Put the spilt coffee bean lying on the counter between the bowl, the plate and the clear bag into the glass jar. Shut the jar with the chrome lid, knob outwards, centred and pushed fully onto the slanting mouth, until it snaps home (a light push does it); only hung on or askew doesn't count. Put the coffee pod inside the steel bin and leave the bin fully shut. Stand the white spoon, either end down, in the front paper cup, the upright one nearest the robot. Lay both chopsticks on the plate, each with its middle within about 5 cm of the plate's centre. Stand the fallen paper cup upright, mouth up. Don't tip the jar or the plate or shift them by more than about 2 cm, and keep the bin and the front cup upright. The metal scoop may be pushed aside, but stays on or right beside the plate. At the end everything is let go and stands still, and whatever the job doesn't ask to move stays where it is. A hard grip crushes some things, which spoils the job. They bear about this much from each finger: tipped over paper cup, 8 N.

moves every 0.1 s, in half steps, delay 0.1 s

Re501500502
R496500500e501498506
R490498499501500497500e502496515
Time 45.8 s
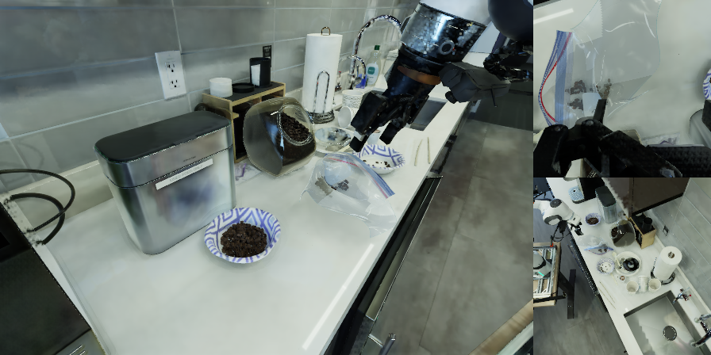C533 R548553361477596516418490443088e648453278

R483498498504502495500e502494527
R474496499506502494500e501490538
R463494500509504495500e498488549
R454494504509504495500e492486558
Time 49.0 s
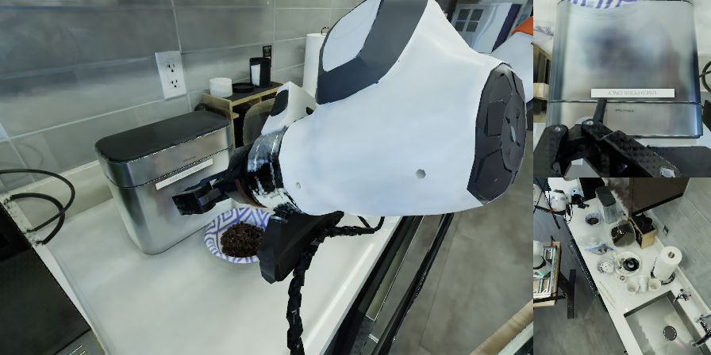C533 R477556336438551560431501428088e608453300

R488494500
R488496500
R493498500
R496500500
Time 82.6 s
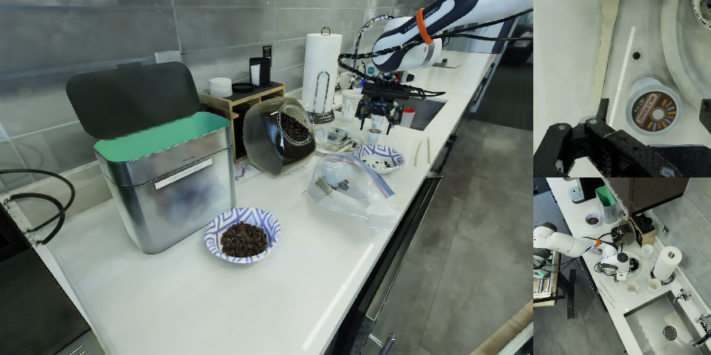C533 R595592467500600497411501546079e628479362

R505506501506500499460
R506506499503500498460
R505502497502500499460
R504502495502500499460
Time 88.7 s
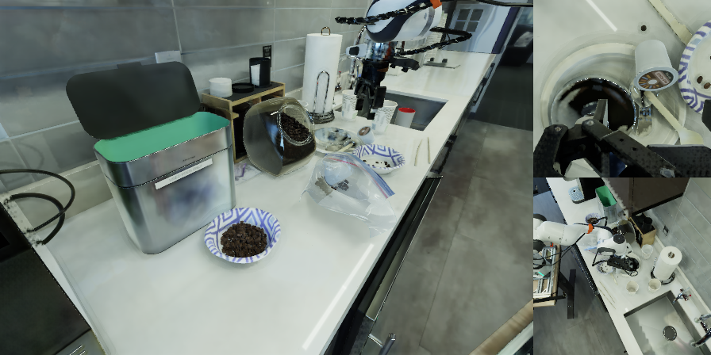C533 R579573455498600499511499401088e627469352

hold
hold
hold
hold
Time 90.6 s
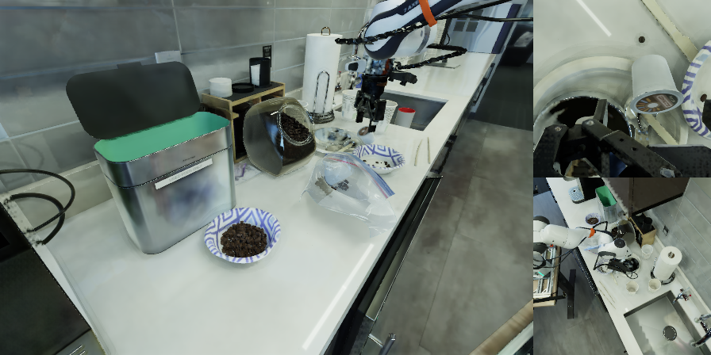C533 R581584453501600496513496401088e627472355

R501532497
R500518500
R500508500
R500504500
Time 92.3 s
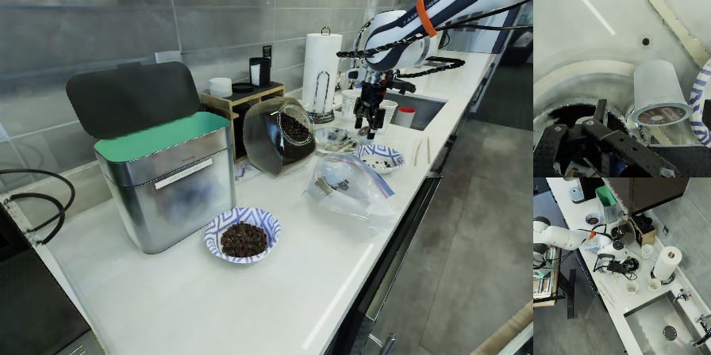C533 R581589453500600499515499401088e627472356

hold
hold
R498502501500500500460
R498502501500500500460
R498502501500500500460
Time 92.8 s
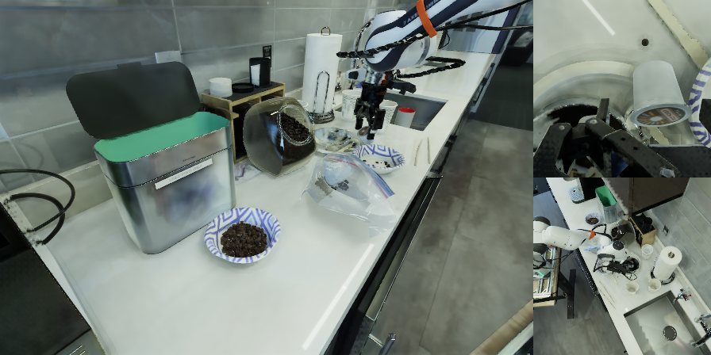C533 R582589453500600499514499401079e627472356

R498502501500500500460
R500502500500500500460
R500502500500500500460
R500502500500500500460
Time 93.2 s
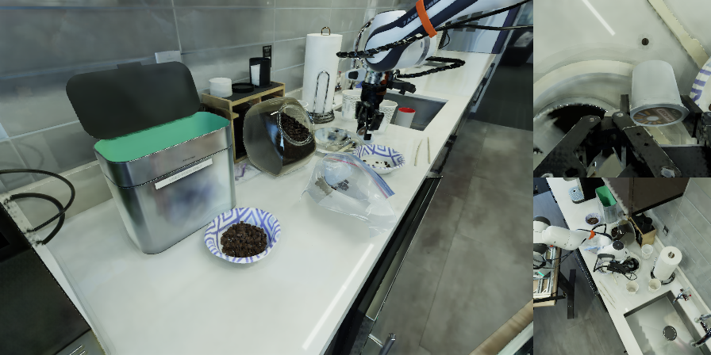C533 R581589453500600499515499401051e627472356

R500502500500500500460
R500502500500500500460
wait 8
R498484497499502503490
R497466495500504504490
R486422480503512510490
R474380467503518514490
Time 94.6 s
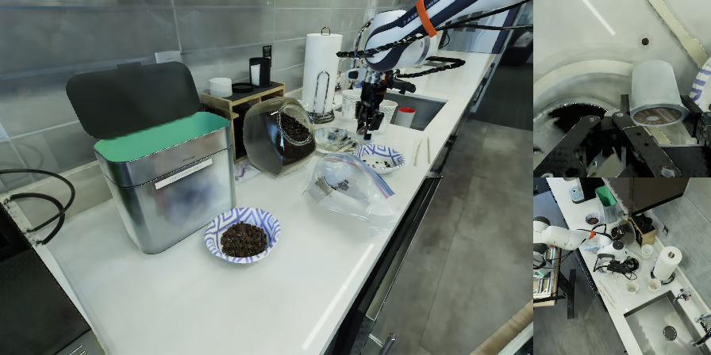C533 R581588453499600499514499401051e627471355

R452352440504526519490
R437342414505530520490
R417362388503530521490
R405386375502530520490
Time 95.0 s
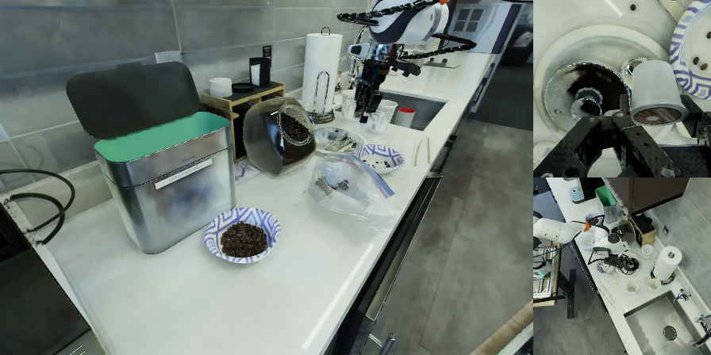C533 R574572450491600503506503400051e627465347

R397410368503530517490
R390426372505530518490
R386432374505530518490
R387434376505530518490
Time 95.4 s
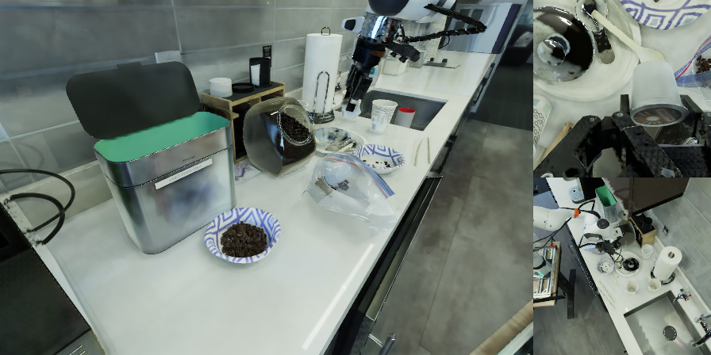C533 R555556432480598506491505400051e624455329

R389432379505530518490
R388430382506532519490
R388432382506532519490
R387432383505530520490
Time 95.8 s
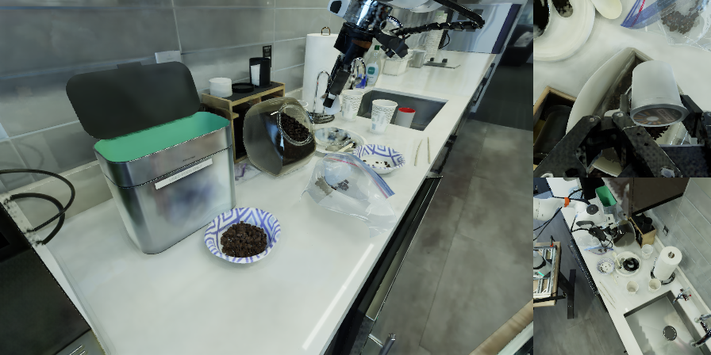C533 R536547415473595512478507403051e623451316

R385438384505530520490
R381442389505530520490
R376452392505530520490
R371458396504530519490
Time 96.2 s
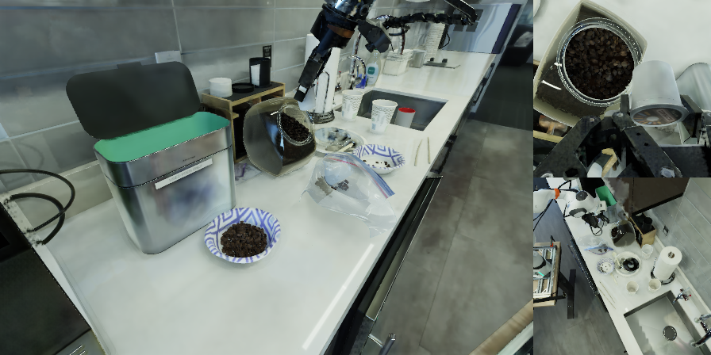C533 R517539398465592519465507406051e622450306

R366468404505530518490
R362474408505530518490
R354480413505528520490
R344482417501528522490
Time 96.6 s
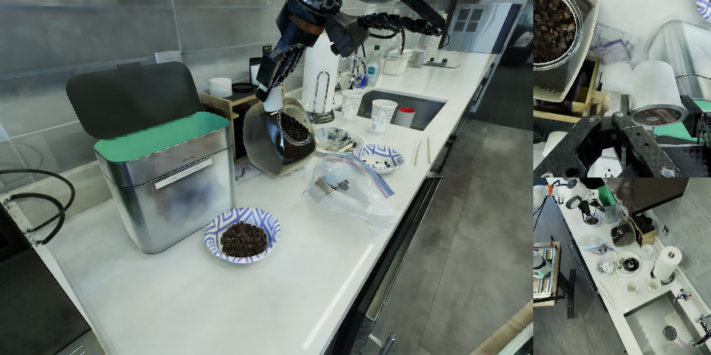C533 R498534382461587529452508412051e620450304

R337482421500526523490
R332482424498526524490
R332486433497526523490
R335494442496526521490
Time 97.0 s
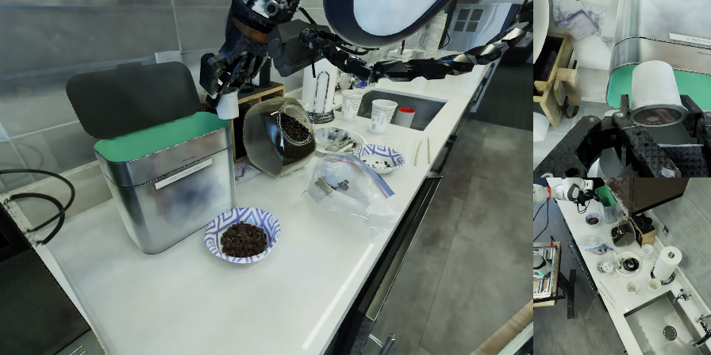C533 R477532367456581537442506419051e614452310

R373506476495520515490
R406516505495516507490
R443514526496512505490
R466504529497510502490
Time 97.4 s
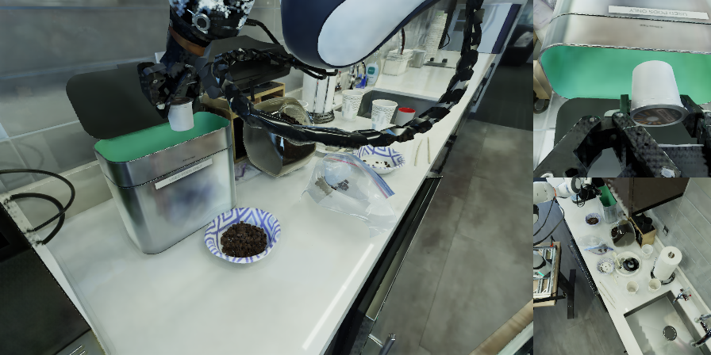C533 R461534359453579539437501423051e605457319

R478494522498508501490
R485486513501506502490
R487484510501506502490
R489486509501506502490
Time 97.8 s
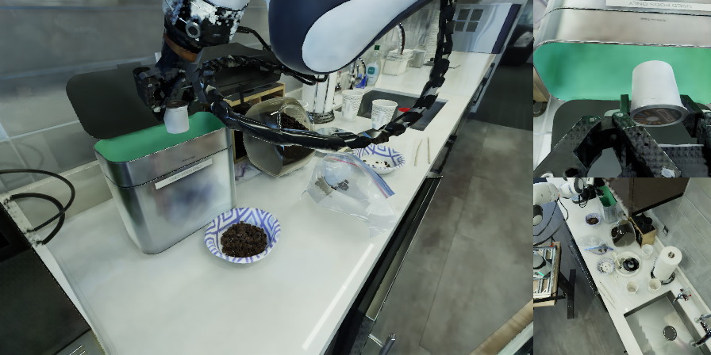C533 R458536361453579539436499423051e603459322

R491490508
R494496506
R496500505
hold
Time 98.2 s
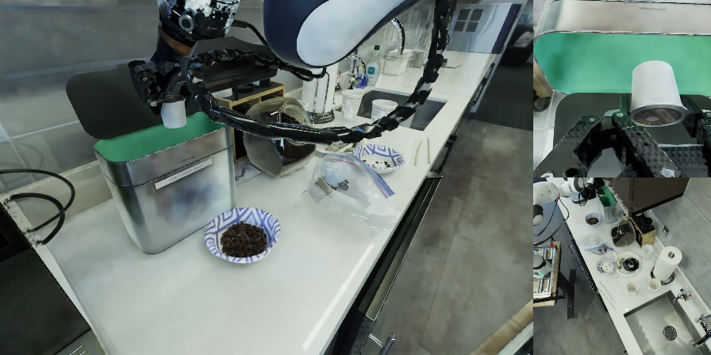C533 R457534362453578541434499425051e602459322

hold
hold
hold
hold
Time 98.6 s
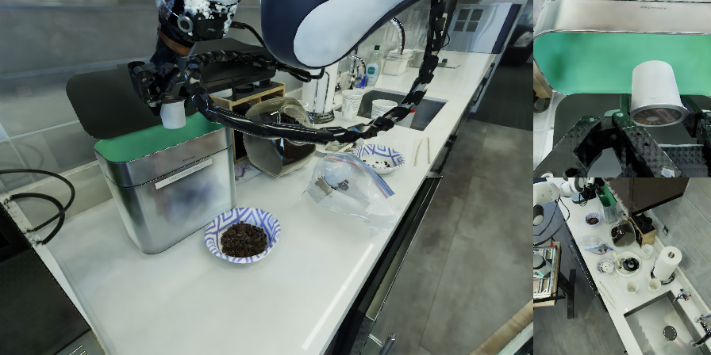C533 R457534363453579540434499425051e602460323

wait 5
R501510502498500497490
R500518504497502495490
R494544510491502489490
R486568512487502485490
R479588516479500480490
R475602517473500476490
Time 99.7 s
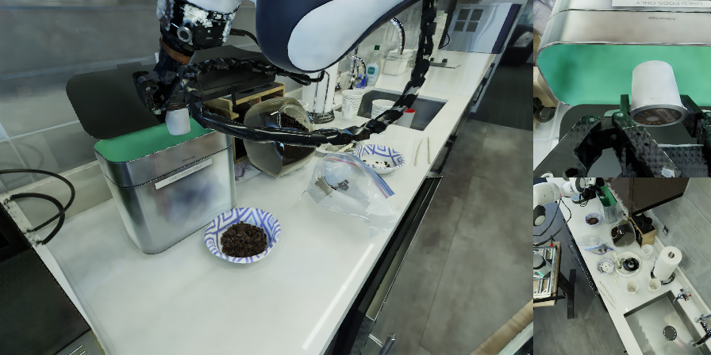C533 R458539364458582540432501427051e600462325

R476604518465498467490
R476602518459496461490
R477600513457494460490
R474602508456494463490
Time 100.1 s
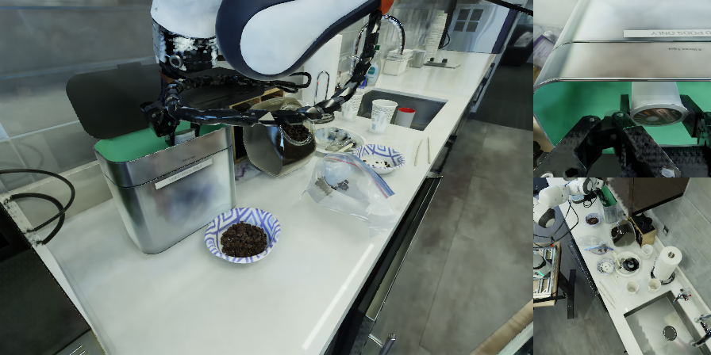C533 R459554369474592529430503429051e592470333

R475602501460494470490
R475604493463494475490
R476590491472494484490
R478576490480494489490
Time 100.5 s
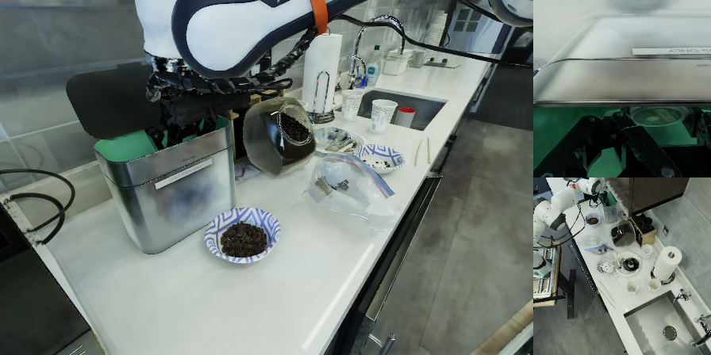C533 R458568370490599513430503428051e582483340

R481562490485494495490
R485552490488494495490
R488538491492494498490
R491528492492496498490
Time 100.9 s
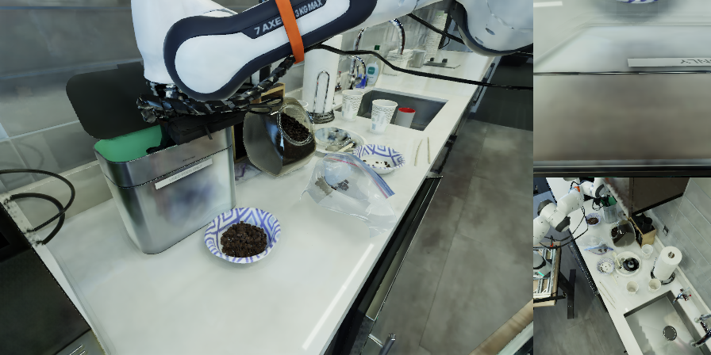C533 R457578370494600507431501428051e578491342

R492516493495496499514
R492508493496496500511
R494504494496496500511
R494502494496494500505
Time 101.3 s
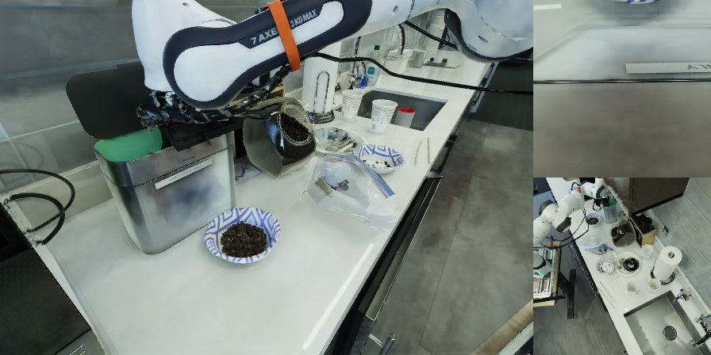C533 R457581370495600506431501428059e577493342

R494502494496494500500
R494502494496496500500
R494502494
R495502496
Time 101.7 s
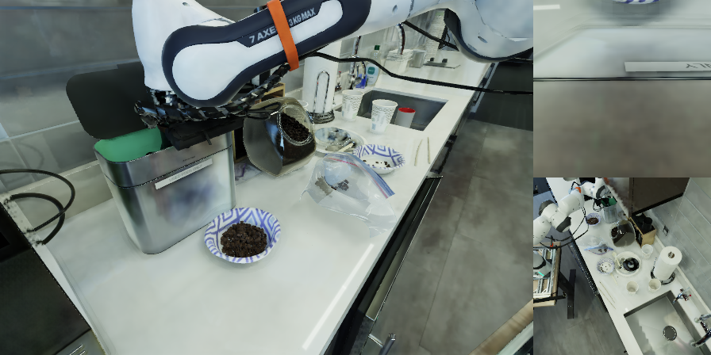C533 R456581369494600505431500427062e576493342

R496502498
hold
hold
hold
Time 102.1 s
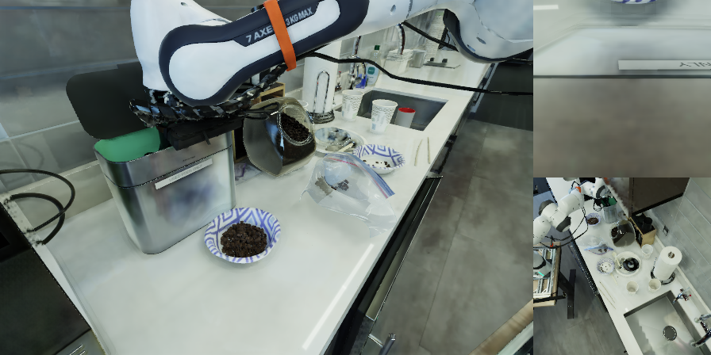C533 R456581369494600505432499427062e576493341

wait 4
R502486499
R500472500501500502500
R500436500506500506500
R503404498509500508500
R505374493521498520500
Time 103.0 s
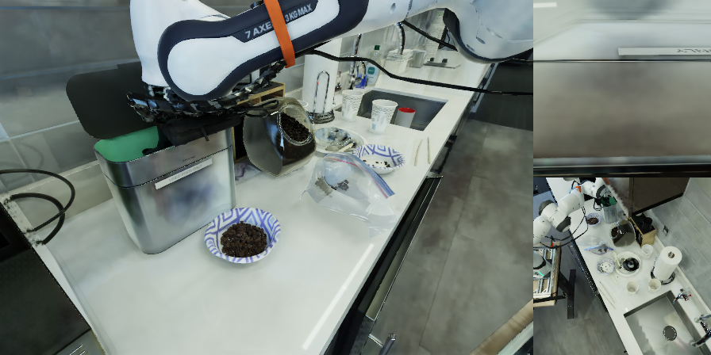C533 R454578369492600505432499427062e576492341

R509358488530500529500
R519362480542500541500
R532372475552504546500
R545390474561492541500
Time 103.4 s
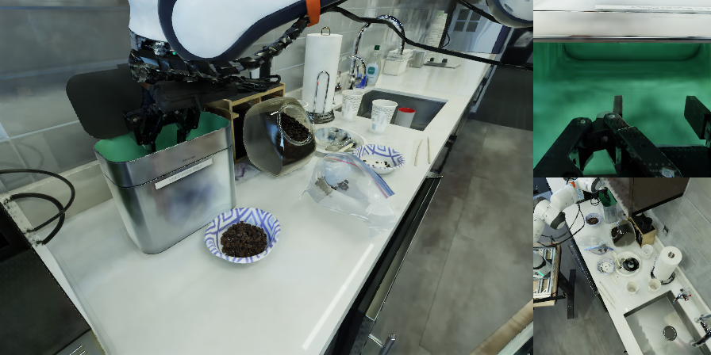C533 R448557369475595517433496426062e582480337

R555402475564480535500
R551416489566466522526
R543422498567458512526
R528438509566444490523
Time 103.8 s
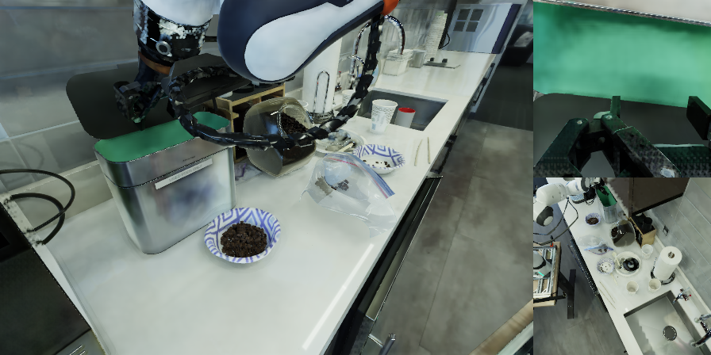C533 R449540367455580541443509419070e593467328

R511452512565434472513
R497460515566424458500
R484464521567420452500
R474464527569418451500
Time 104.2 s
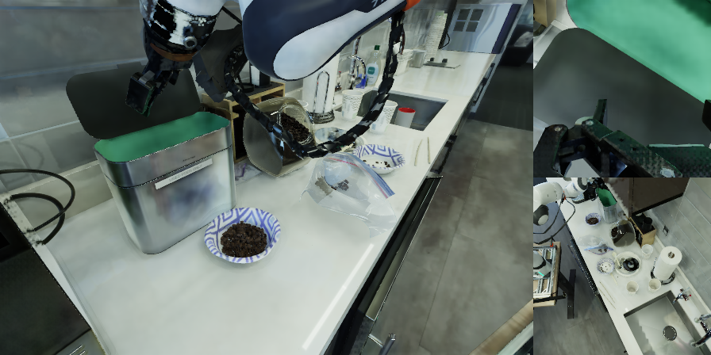C533 R449532370450571549474541413088e596464326

R467466531570418449500
R463472533568420450500
R459476533564424452500
R463482524552438461500
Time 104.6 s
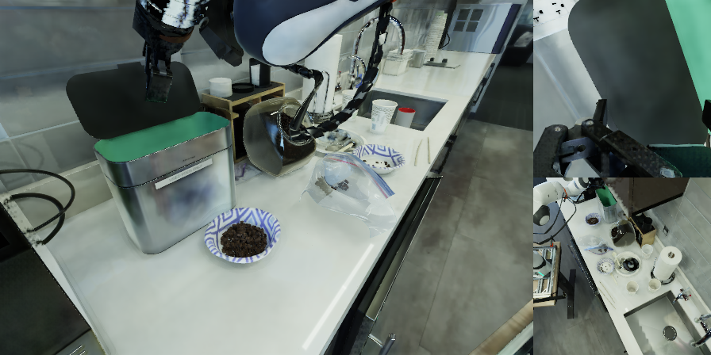C533 R446525375447567552521570431088e595465327

R470488515540452470500
R478496506524468482500
R486502499515482489500
R493504495507490496500
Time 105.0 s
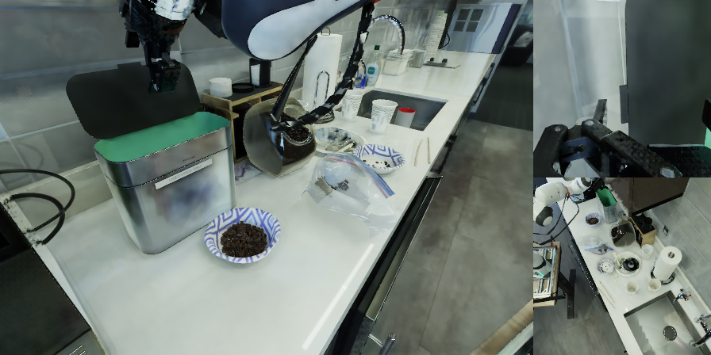C533 R442522379445565552545576452088e593467329

R496506493505492497500
R496504493504494500500
R496504493503494501500
R499506494
